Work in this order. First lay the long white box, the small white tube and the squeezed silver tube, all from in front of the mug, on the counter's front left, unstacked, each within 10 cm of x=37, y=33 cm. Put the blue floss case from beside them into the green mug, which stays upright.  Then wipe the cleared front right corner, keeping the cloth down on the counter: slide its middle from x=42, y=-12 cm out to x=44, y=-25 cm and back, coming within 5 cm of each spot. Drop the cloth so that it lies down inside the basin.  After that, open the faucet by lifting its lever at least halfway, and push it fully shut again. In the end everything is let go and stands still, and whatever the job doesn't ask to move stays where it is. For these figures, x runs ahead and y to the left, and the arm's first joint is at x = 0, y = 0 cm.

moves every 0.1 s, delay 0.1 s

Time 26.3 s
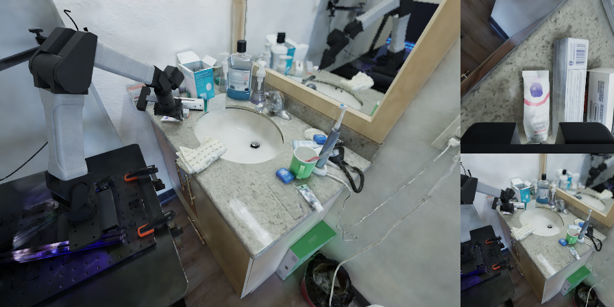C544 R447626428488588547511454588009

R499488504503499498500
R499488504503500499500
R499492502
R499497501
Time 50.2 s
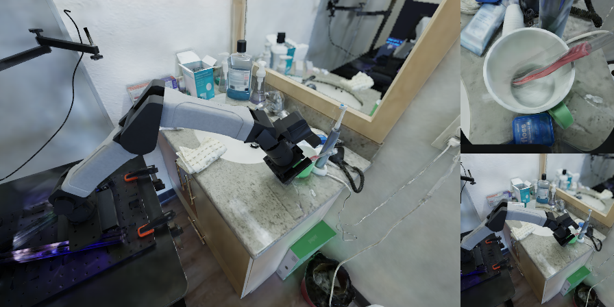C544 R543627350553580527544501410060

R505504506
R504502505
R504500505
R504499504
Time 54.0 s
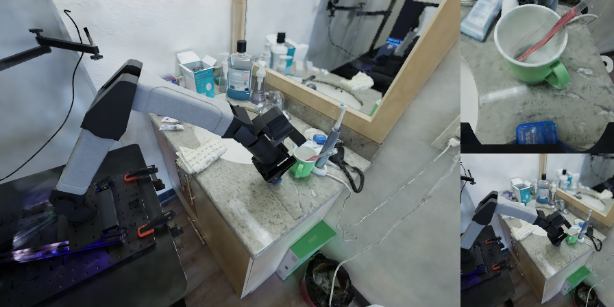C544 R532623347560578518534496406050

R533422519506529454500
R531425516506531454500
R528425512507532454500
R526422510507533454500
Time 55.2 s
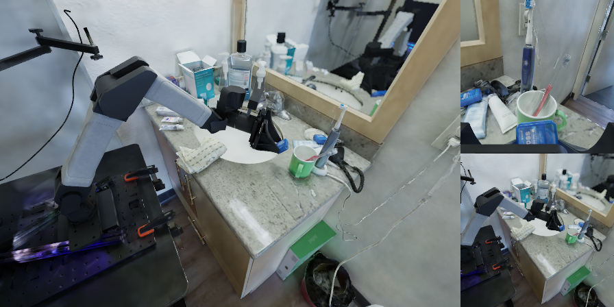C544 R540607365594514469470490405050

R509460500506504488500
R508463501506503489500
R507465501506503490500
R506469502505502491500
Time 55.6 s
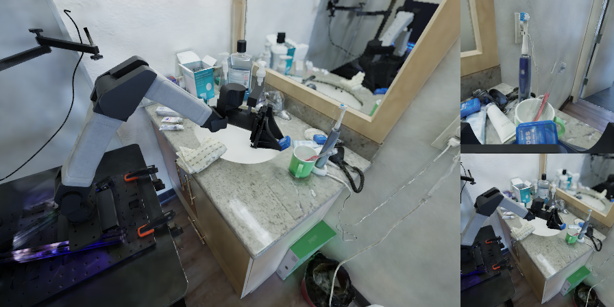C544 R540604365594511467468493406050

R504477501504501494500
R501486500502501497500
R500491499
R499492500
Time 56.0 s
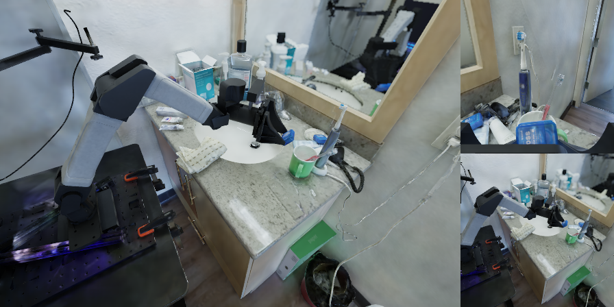C544 R542599365594506466466499406050

R500493500
R499493500
R500494500
R499496500
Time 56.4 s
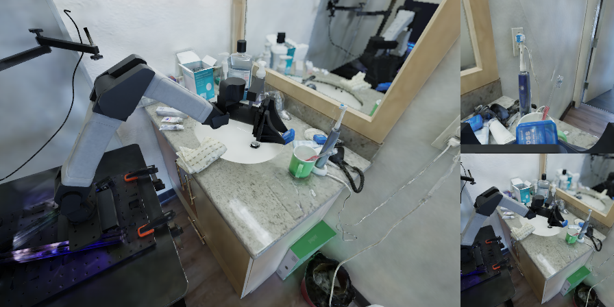C544 R542597365594505465465499406050

hold
R499504500
R499505500
R500505500
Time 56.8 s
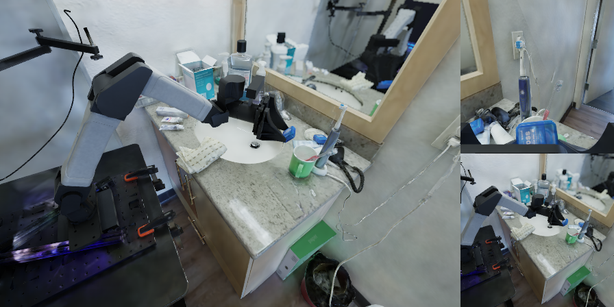C544 R542596365594505465465500406050

R500504500
R500503500
R500503500
R500503500
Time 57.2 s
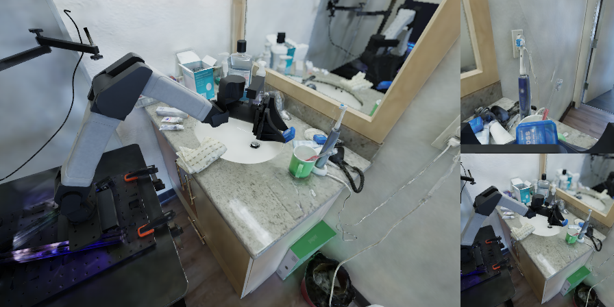C544 R542596365594505465465499406050

R500503500
R500502501
R507505499500499500500
R515507497500498500500
R525510495
R533516490
R535525487498499503500
R533532487497499505500
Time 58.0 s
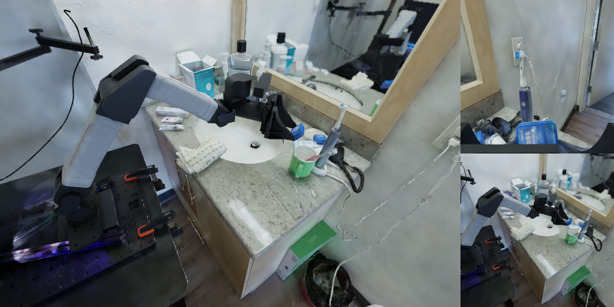C544 R549593363594502465465504406050

R524534492497499505500
R517534497497499504500
R509534500497498504500
R506534501497498503500
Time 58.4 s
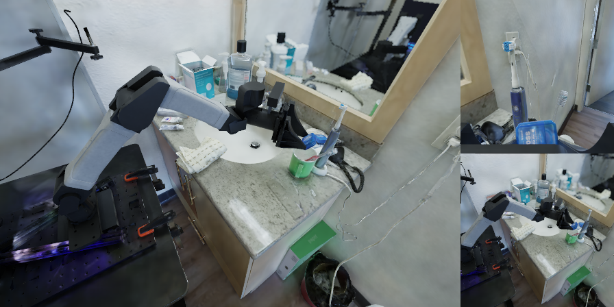C544 R557598359593504464464502407050

R504527502498499503500
R503520501
R503515500
R503513500
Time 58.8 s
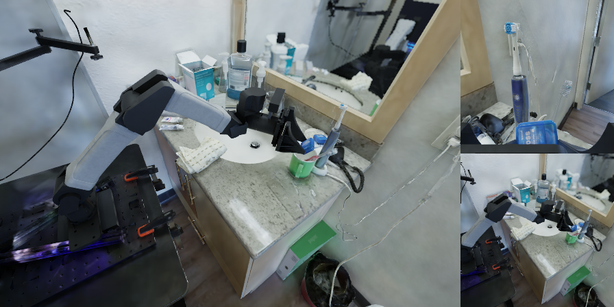C544 R557602360593505465465501406050

R503513500499499501514
R503513500499499501508
R502512500499499501505
R502510500499500501495
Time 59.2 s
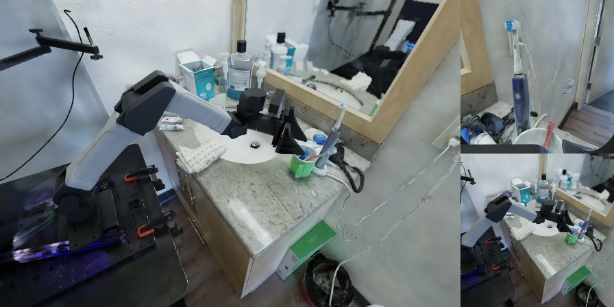C544 R557604360594505465465500406058

R501506499499500500505
hold
R500497499
R500497499
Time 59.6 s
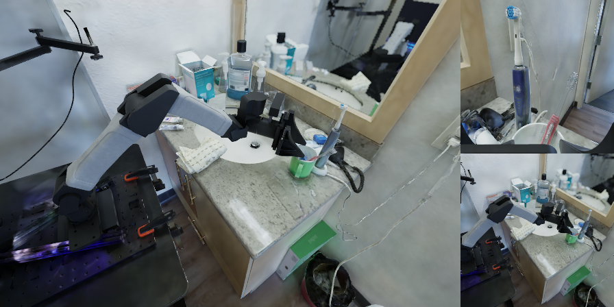C544 R558606360594506465465499406057

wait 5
R498492500
R496485500499500502500
R491474501500501501500
R486462503
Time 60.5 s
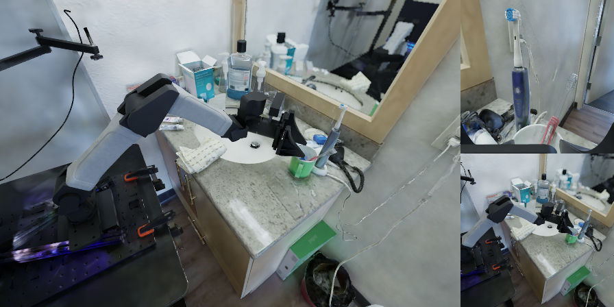C544 R558606360594506465465499406057

R469457510
R454459515501500500500
R438474523500495507500
R431487527498491514500
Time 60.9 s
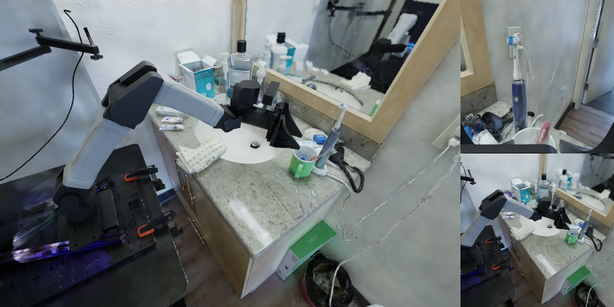C544 R549597361594507466466498406057

R431499521497486522500
R434507513496482528500
R432513509495477534500
R427519505494475539500
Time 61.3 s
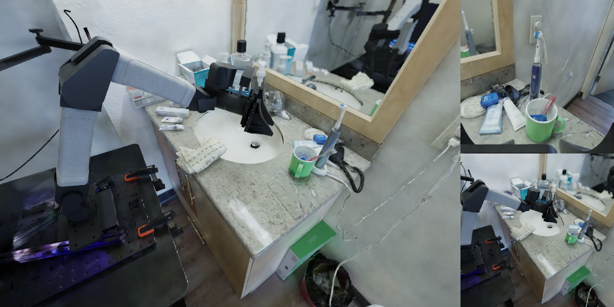C544 R532593369596520478480491402057

R419525506492471542495
R411529506491468545495
R407532505490466546500
R404532506489464546500
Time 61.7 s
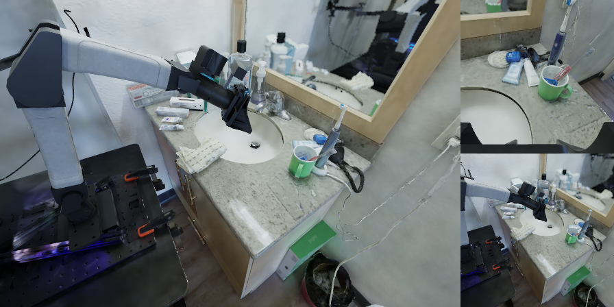C544 R511594371584553503513484402051

R406529506489463544500
R408522507491463541500
R418514507493466536500
R426510507494469531500
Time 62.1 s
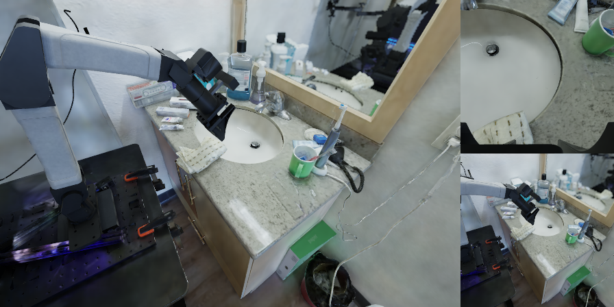C544 R490603372556581518547487413053

R446505506496476522495
R461505505496483516495
R476503502497490510500
R486502500498495506500
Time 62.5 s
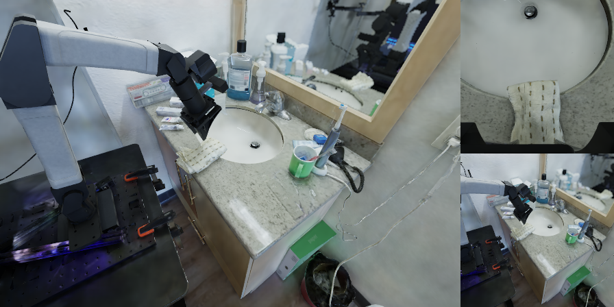C544 R474606375529593525570498428047

R490501500498497504500
R493500500498498503500
R494500500499498503500
R494500500
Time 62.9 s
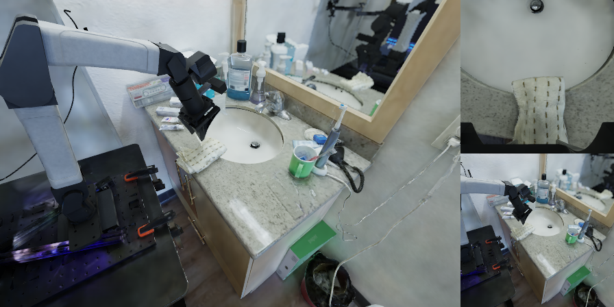C544 R472606375525593525572499430048

R495500500
R496500500
R498500501
hold
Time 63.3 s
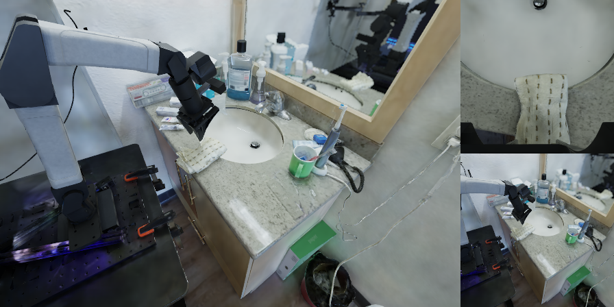C544 R471606374523594525572500431048

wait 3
R506507505501500498500
R511514509502500497500
R516527514502500497500
R517538516502500497500
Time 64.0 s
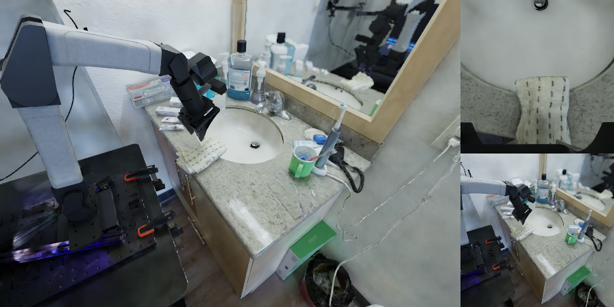C544 R472608376523594525573500431048

R514543513
R509543510500500499500
R506533507500501500500
R505525505500501500500
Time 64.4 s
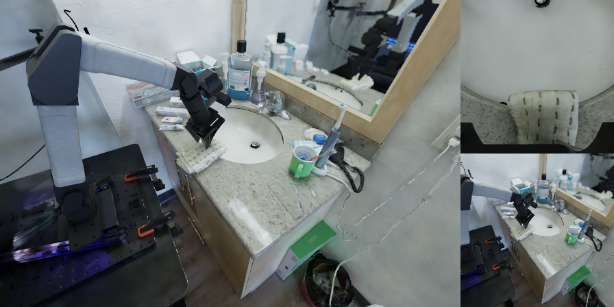C544 R475620379522594525573501432048

R504516503
R502513502
R501511501500501499460
R501510501500501499460
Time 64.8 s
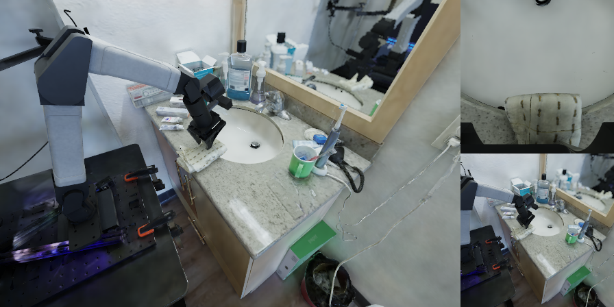C544 R476622380522594525573501432042

R500511499500501499465
R499512499499501500472
R498511499499501501472
R498510498499501501472
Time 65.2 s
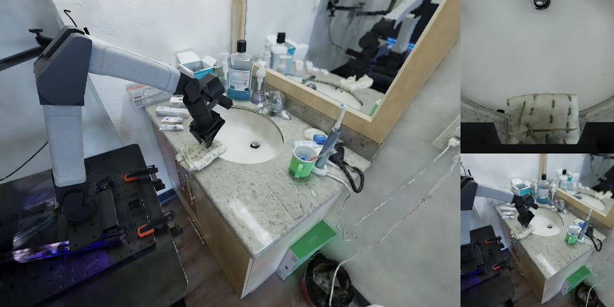C544 R477623381524594526573500432029

R498510498
R498509498
R497509498
R497509498
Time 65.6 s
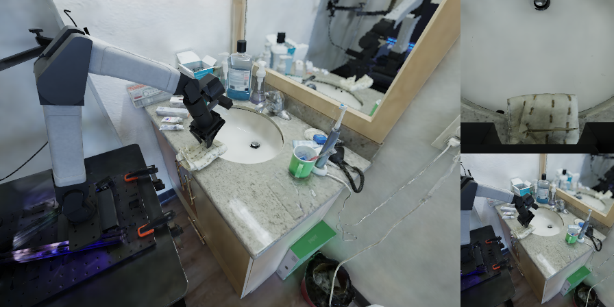C544 R477623381524593526573500432029

R497509498
R497509498
R497509498
R497509498
R497509498
R497509498
R497509498
R497509498
R497509497
R495501494497500503490
R492494490496500505490
R497477485496502505490
R501461481496503505490
R513457475498509503490
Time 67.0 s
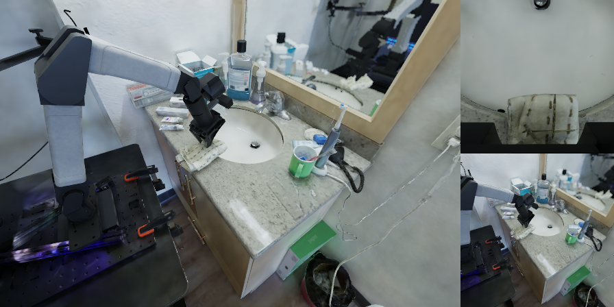C544 R477621380523594525573500432029

R527458471500515500490
R541473459500522499490
R548486451500527499490
R549500448500525500490
